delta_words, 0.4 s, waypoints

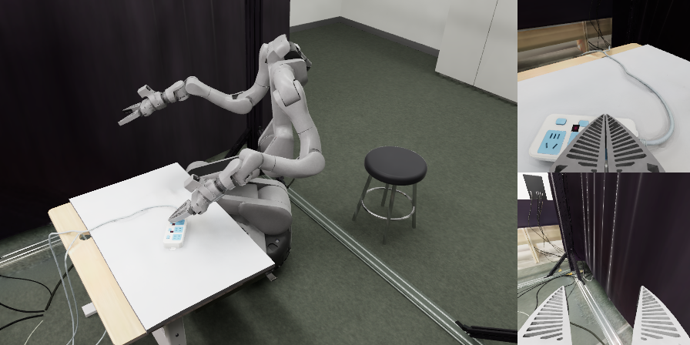R -692 1078 2076, -91 41 -6, -7 -1 100, 119. L -334 1142 1347, -78 62 -8, -9 1 100, 0. Base. Camera 1187, 0 56 83, 100 0 0

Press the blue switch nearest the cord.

L left 5 up 10 near 25 tipright 1 B500500501
